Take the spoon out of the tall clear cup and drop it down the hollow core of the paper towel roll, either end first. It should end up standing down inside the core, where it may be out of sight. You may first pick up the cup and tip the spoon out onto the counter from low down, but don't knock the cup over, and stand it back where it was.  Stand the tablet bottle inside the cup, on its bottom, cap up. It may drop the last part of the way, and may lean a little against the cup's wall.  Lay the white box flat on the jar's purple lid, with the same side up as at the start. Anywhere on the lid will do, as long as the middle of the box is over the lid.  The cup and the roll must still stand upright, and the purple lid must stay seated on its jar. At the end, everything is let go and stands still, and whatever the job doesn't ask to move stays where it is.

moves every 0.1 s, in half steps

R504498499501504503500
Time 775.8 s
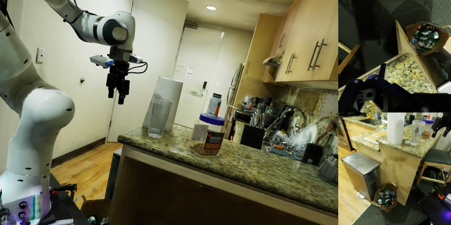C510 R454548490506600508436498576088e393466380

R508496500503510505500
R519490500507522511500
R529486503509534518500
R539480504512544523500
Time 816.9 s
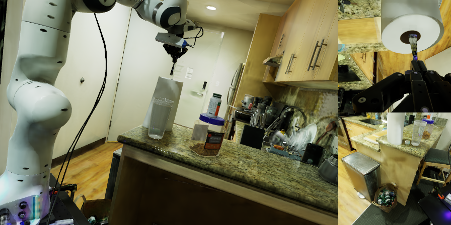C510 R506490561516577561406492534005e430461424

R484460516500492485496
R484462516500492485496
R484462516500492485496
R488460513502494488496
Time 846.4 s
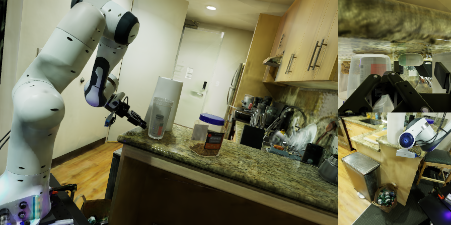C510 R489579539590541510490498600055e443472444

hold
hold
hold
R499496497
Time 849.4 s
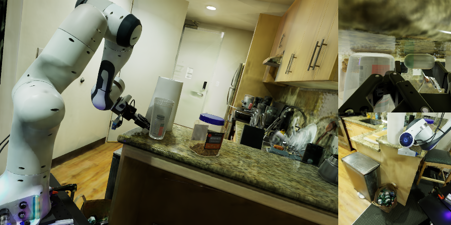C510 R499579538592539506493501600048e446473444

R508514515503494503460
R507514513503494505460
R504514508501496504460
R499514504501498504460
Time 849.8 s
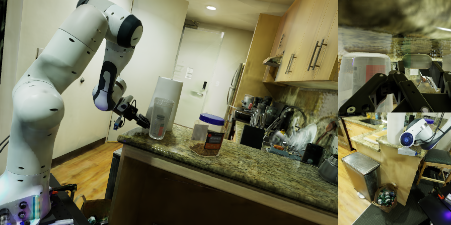C510 R500579539591539509491500600043e447474444

R496514501
R494514500
R494514500
R494514500
R494514500
R494512500
R494512500
R494512500
R494512500
R494512500
R494512500
R494512500
R494512500
R494512500
R494512500
R494512500
R494512500
R492512500
R490510499
R484506499
R478502497
R466500496
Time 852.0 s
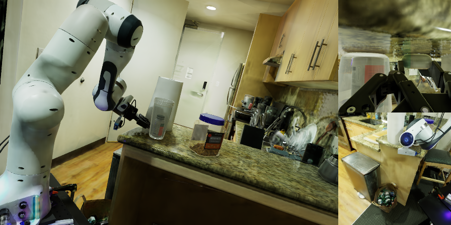C510 R500579540591540509490500600043e447474444

R460498494
R461496490
R463496484
R464494480
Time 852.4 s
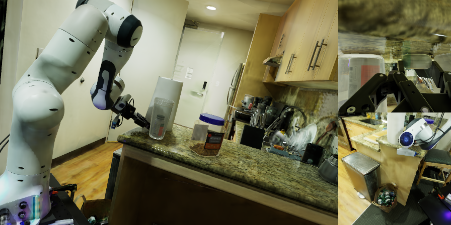C510 R496579542590541511488499599043e446473444

R465494477
R464492474
R468492473498506499490
R468492473497506497490
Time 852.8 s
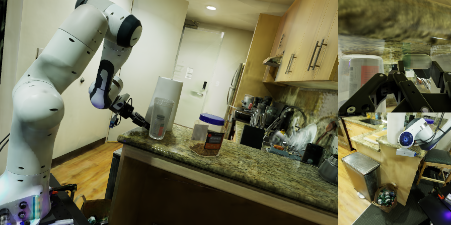C510 R494579542590542511488499599043e446473444

R469492472497506497490
R473492473497506497490
R477492472497506497490
R480492471499506497490
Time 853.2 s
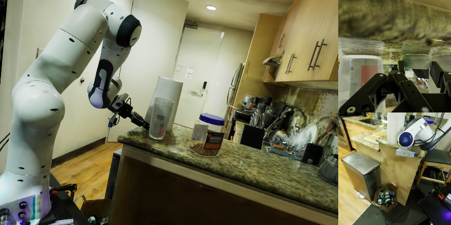C510 R492580542590542511488499599043e445473444

R482492471499506497490
R482490471499506497490
R486492472499506497490
R492492479
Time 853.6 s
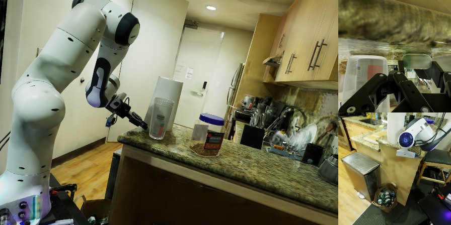C510 R490580540590542509489500599043e444472444

R500490487
R506490495
R508490502
R509490505
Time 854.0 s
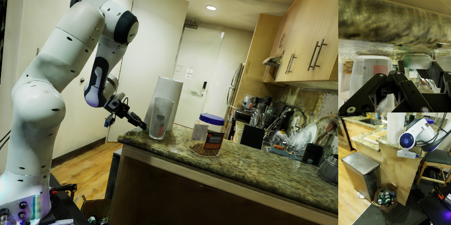C510 R489580538590542508491500600043e443472443

R509490505
R508490507
R506492506
R506492508
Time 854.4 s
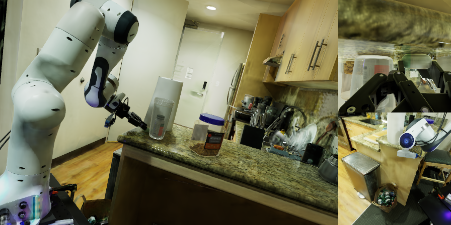C510 R490579538590542508491500600043e443472443

R504492508
R504492508
R502494507
R501496504
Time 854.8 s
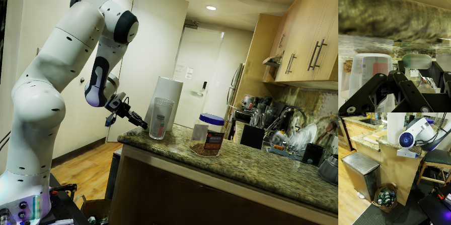C510 R490578538591542508491500600043e442471443

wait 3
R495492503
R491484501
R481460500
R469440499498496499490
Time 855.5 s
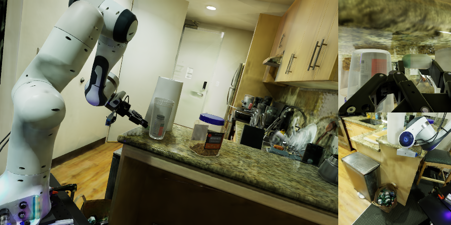C510 R490576539591540509491499600043e441470442

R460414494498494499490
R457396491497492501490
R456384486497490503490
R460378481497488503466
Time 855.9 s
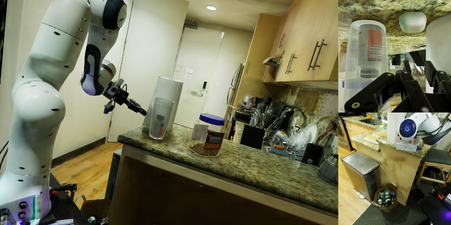C510 R484560541591540512487499599023e431465435

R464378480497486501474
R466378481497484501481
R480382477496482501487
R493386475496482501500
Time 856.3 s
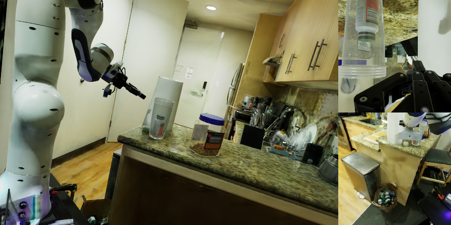C510 R479540541590539519479499598000e415460422

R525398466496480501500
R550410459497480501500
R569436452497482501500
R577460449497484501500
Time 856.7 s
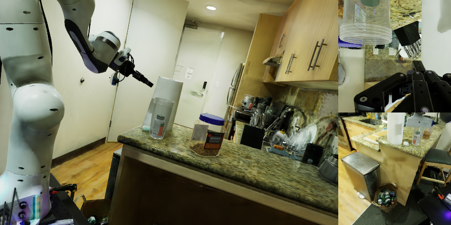C510 R485525538588538527471500596000e404460412

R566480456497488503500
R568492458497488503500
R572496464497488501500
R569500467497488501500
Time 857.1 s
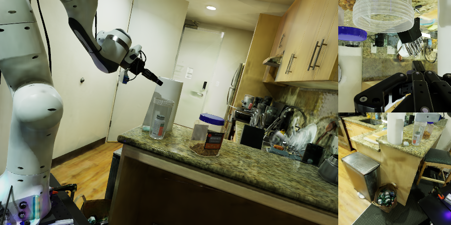C510 R498520531587538532466500594000e401460408

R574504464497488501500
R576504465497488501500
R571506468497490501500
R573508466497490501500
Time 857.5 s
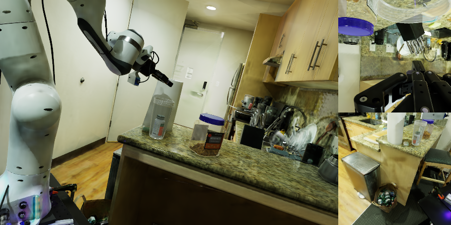C510 R510518526586538535462501593000e402460407

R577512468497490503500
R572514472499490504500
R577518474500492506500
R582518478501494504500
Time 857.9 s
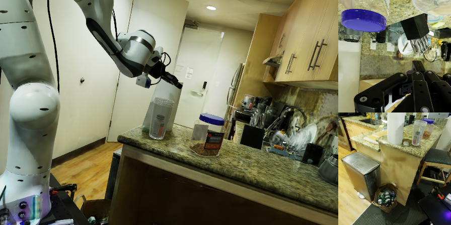C510 R521517519585537536460503592000e405459408

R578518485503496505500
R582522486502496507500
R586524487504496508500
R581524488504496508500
